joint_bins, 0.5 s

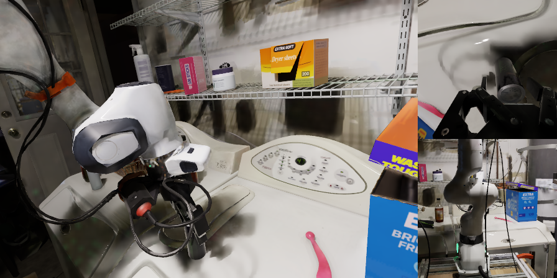R joints -11 -3 -1 -157 -1 163 -1, 433 -89 60, 17 -3 -99, 16 99 0, 75. Camera 202 -486 412, 58 76 -29, 76 -64 -13

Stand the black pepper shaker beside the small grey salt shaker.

128 128 128 128 131 129 126 100
